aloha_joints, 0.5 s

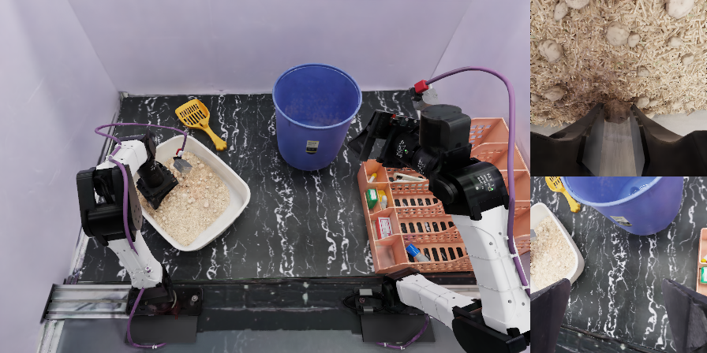R joints 19 60 88 -57 -2 25, 250 -194 375, 82 31 -48, 13 -92 -38, 86. L joints 9 105 69 -56 2 54, 285 370 36, -3 -5 -100, -71 -70 6, 22. Camera -182 27 972, 51 1 -86, 0 -100 -1
[0.154, 1.828, 1.201, -0.982, 0.039, 0.943, 0.25, 0.328, 1.046, 1.533, -0.990, -0.037, 0.445, 1.00]

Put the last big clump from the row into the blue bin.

[0.213, 1.581, 1.558, -1.313, 0.450, 0.901, 0.00, 0.328, 1.046, 1.533, -0.990, -0.037, 0.445, 1.00]
